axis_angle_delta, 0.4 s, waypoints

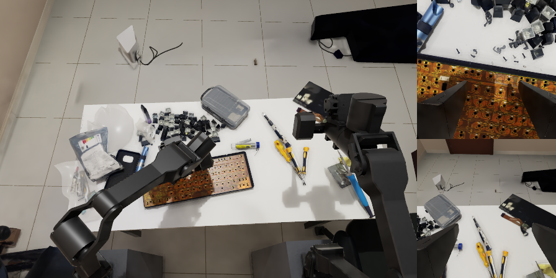R 351 -304 283, 78 1 -62, 1 -100 -1, 86. L 302 75 64, 33 9 -94, 30 -96 1, 59. Camera 13 4 900, 41 -2 -91, -4 -100 1

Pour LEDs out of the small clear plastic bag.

right position: 0.0 0.0 0.0; rotation: 0.46 -0.77 0.43 0.1
left position: 12.3 9.6 -0.8; rotation: 0.27 -0.50 0.82 13.6; gripper: 5.9
